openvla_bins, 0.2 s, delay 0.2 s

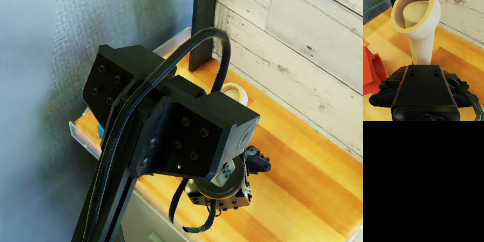R 65 41 750, 9 -23 97, 99 10 -7, 45. Camera 670, 0 -59 -81

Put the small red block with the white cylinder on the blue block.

128 127 134 126 128 130 204
